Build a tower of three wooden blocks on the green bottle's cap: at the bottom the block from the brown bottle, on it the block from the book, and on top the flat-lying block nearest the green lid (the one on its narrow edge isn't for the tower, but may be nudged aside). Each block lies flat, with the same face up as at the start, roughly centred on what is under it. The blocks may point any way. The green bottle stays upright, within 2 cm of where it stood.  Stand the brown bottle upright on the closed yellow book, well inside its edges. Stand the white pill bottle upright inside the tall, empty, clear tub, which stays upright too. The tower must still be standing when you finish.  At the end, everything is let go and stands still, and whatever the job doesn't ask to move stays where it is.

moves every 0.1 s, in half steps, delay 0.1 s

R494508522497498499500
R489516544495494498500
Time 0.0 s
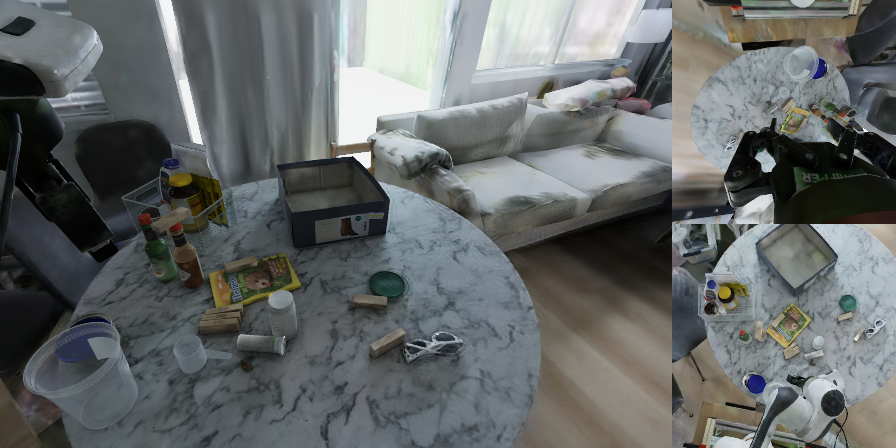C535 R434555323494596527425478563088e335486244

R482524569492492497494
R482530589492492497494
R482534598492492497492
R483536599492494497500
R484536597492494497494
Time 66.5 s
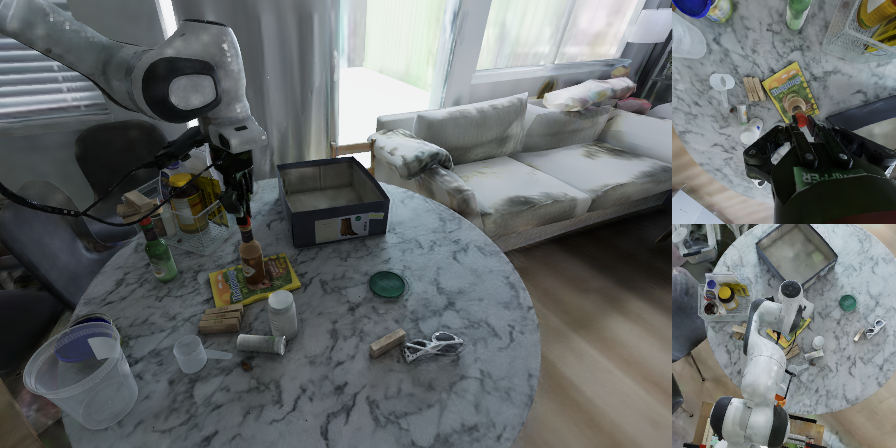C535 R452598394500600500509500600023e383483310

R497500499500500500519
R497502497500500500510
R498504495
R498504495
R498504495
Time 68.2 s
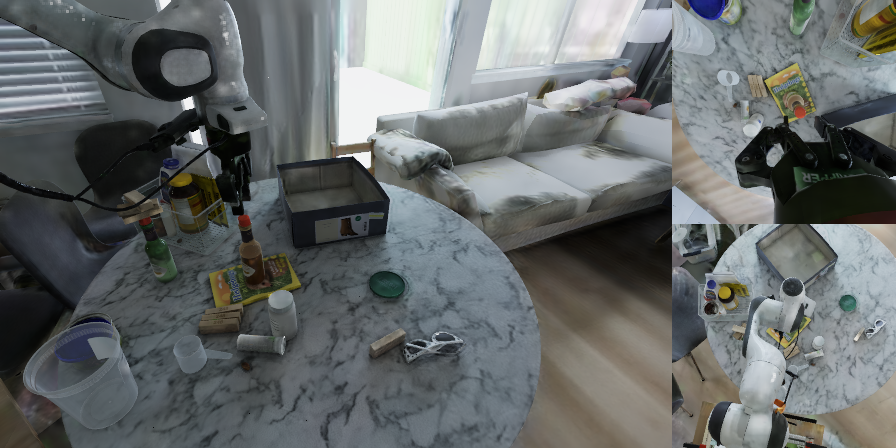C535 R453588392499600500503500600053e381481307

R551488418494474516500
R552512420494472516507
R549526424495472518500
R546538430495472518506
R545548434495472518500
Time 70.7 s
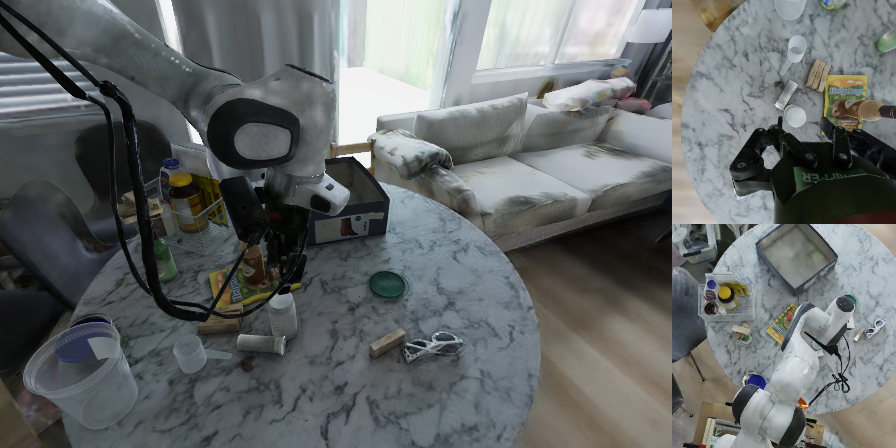C535 R473608359479597490458500591069e396488308

R509500500
R505502502
hold
hold
hold
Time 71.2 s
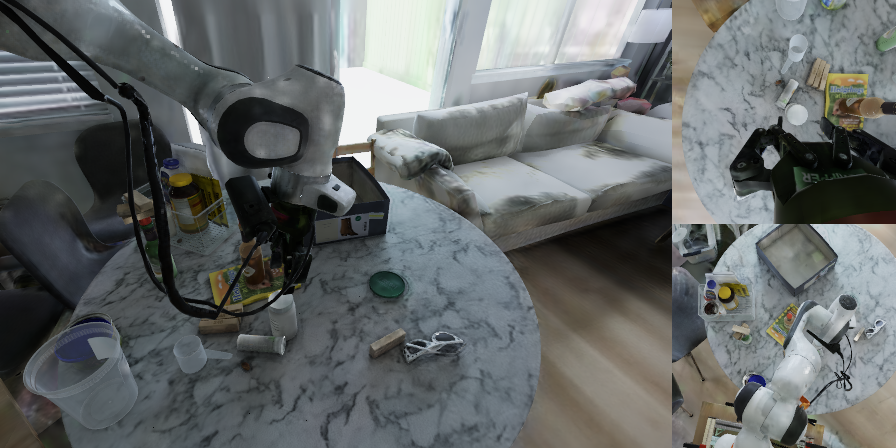C535 R475608359477597490458500591069e398489309

R497498499
R497496499
R498496496
R497496499
R497496499
R497496499
R497512499
R497526497
R497542497
R497556497
R500566500
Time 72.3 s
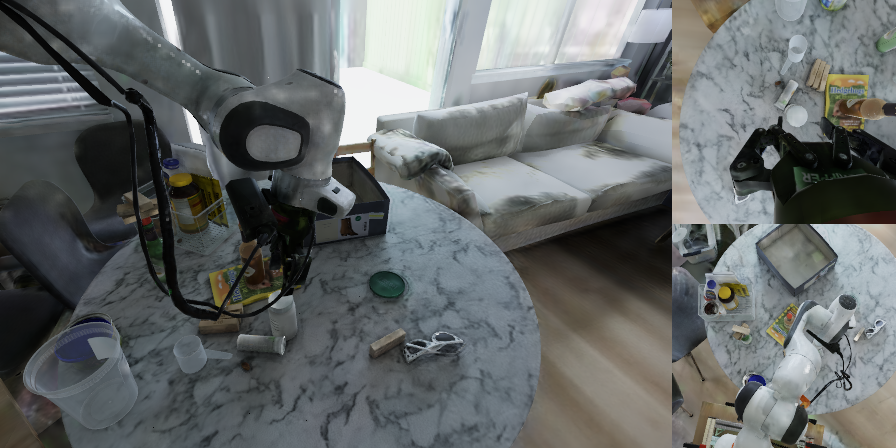C535 R474610359476597489458500591069e399490310

R503570501
R503556503
R505538502
R505522502
R505514502
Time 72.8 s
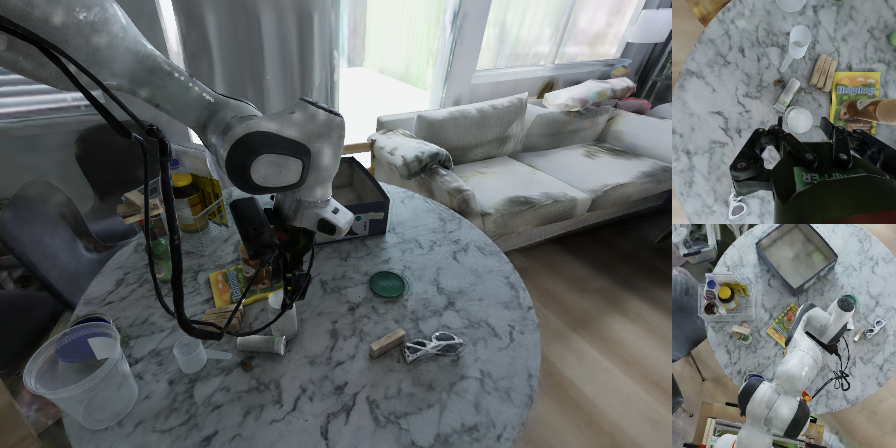C535 R474618359475596488458500591069e401493312

R505512502
R505512502
R503512501
R499510498
R499508498
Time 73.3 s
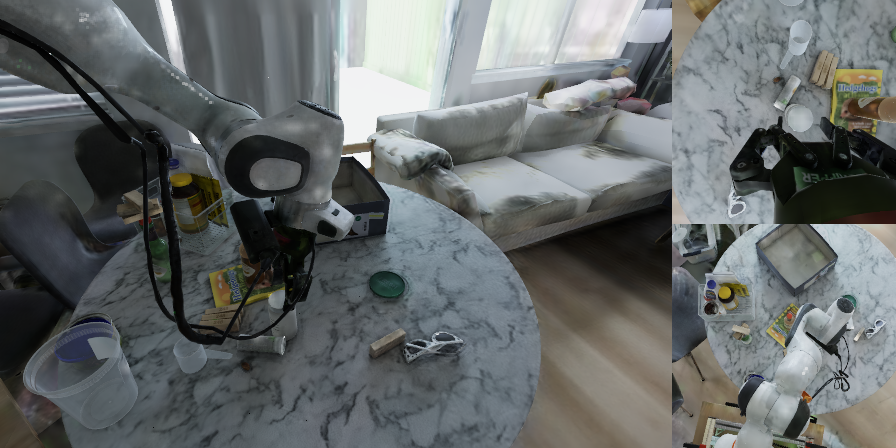C535 R474619359477597489458500591069e401493312

R500506500
R500502500500500500460
R500500500500500500460
R500500500500500500460
R500500500500500500460
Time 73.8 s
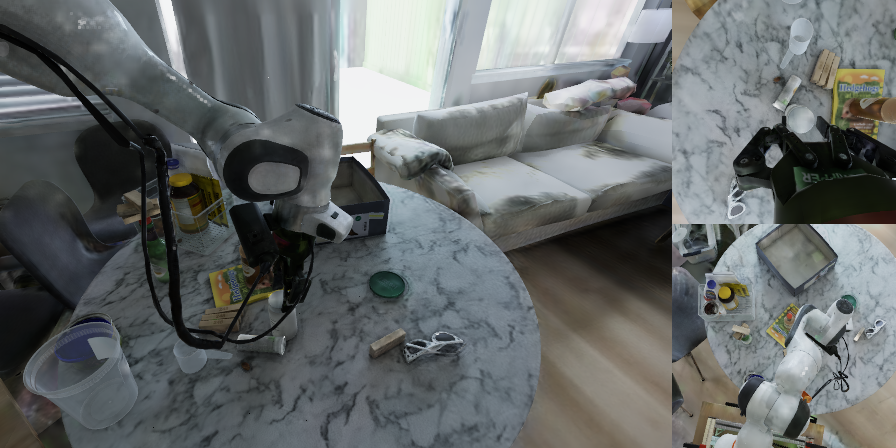C535 R474620359477597490458500591057e401493312

R500500500500500500460
R500500500500500500460
R500500500500500500460
R500500500500500500460
hold
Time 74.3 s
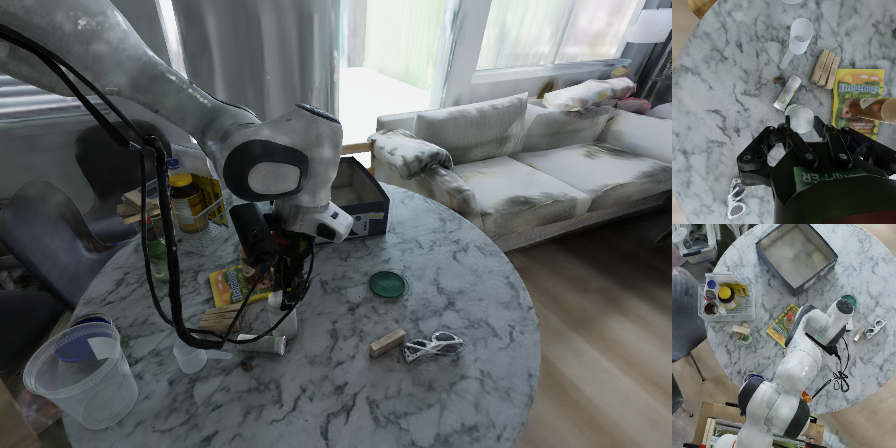C535 R474620359477597490458500591046e401493312

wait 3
R500484500
R500468500
R503444507
R507420512
R520402531
R532392547
R529370546
R521352539
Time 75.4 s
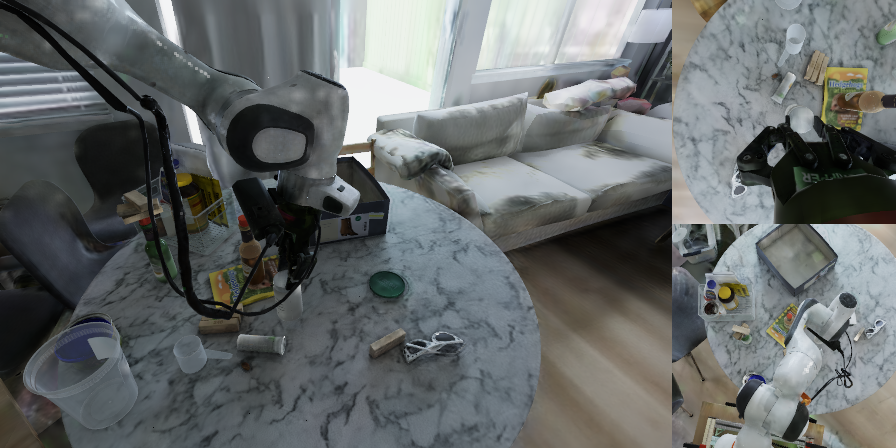C535 R477610362478597491457498590046e400491311

R501356517495502502490
R482366499494504501490
R457392477492504501490
R439416461491504500490
R422442447491504500490
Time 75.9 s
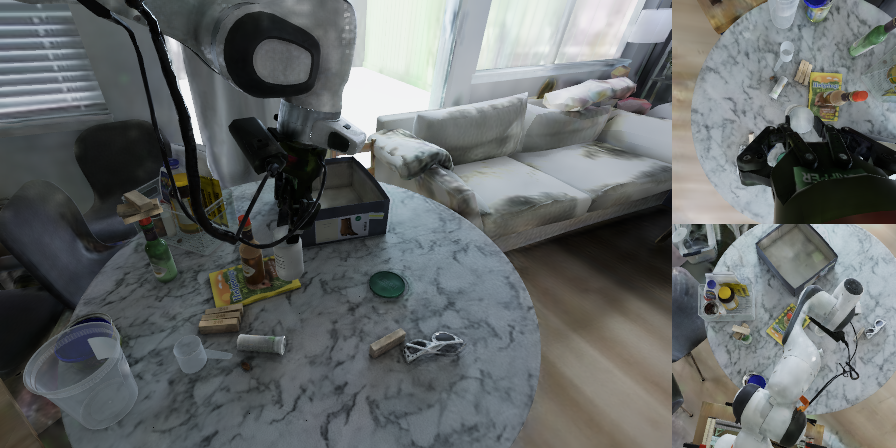C535 R478586367477597493456496590046e396488308

R409460437491504500490
R401474428490504498490
R400480426490504498490
R402484425491504495490
R403488429493504494490
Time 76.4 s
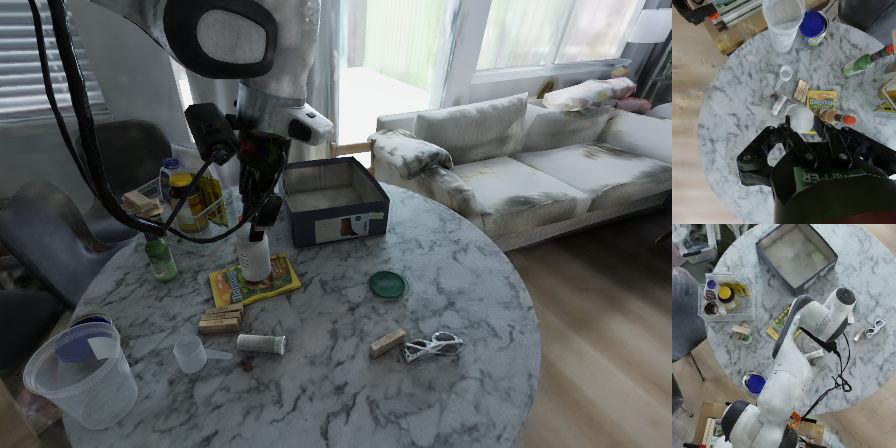C535 R464581359475596492456496590046e385480300

R406490430494504492490
R407490432494504492490
R407490432494504492490
R407490432494504492490
R407492434494504492490
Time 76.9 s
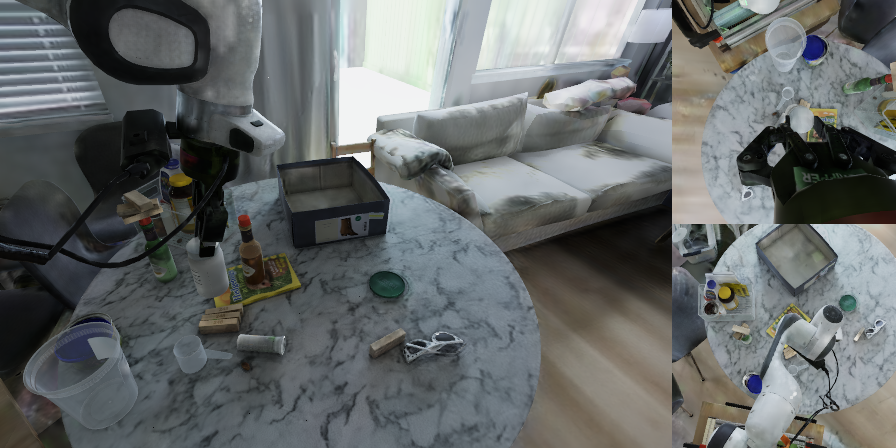C535 R447580350474596491457497590046e373475289

R410492435496504491490
R410492435496504491490
R411492437496502491490
R411492437496502491490
R411492437496502491490
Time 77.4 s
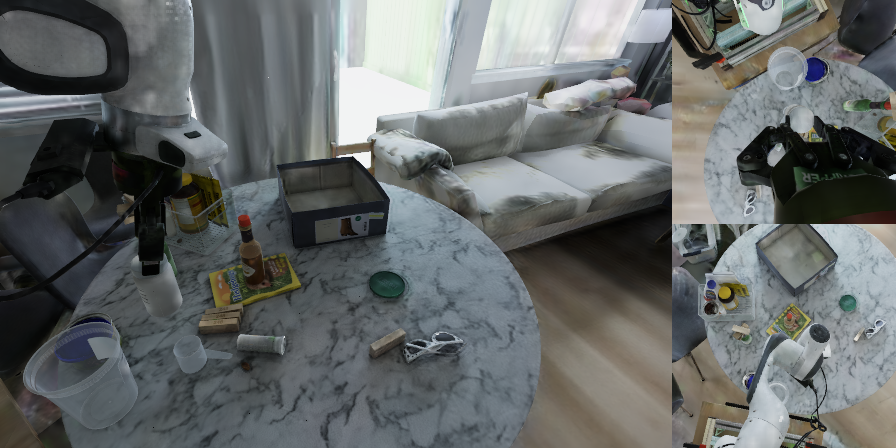C535 R433580341474596491457497590046e361473278

R416492439496504491490
R427492443496504491490
R436490449494504492490
R448490455494502492490
R456490460493502494490
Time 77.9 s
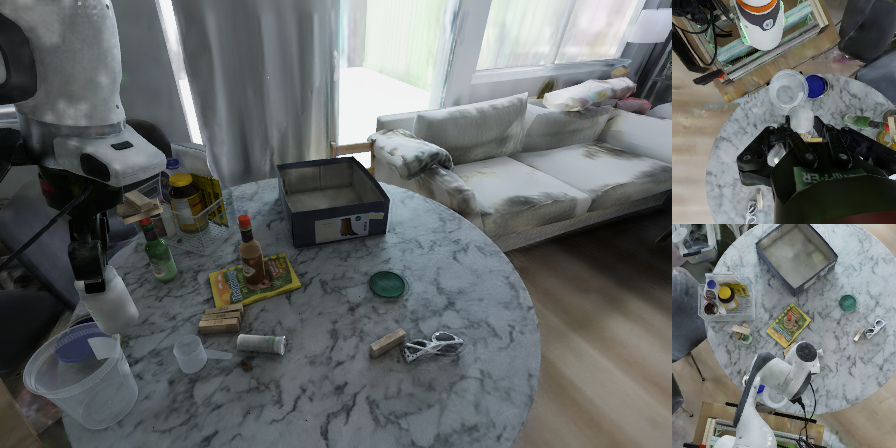C535 R419580333475597492457496590046e347476266

R464490463491502495490
R476490471491504495490
R480490474491504495490
R482492475492504497490
R480492474492502497490
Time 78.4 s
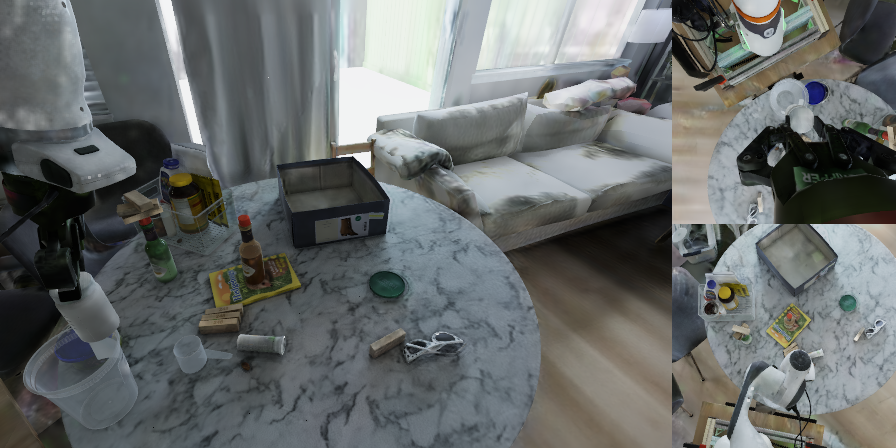C535 R413580330476597493457496590046e340478260

R480490474490502498490
R478490475492502497490
R483488477492502497490
R487490480491504495490
R492490482491504495490
